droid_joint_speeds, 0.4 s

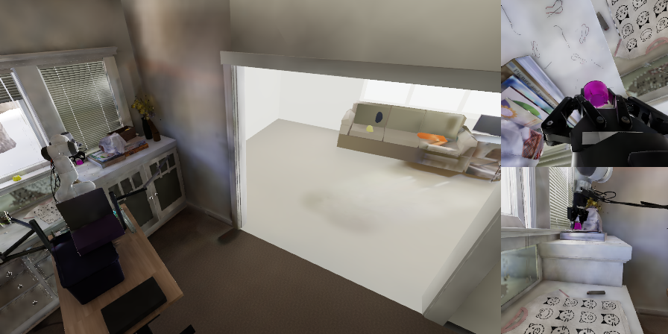R joints -4 3 -7 -115 -1 130 5, 603 -127 298, 19 -5 -98, 27 96 0, 56. Camera -2008 -5 1477, 63 -58 -52, -68 -73 0

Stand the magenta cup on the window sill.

[0.23, -0.18, 0.24, -0.08, 0.02, -0.11, -0.09, 0.82]
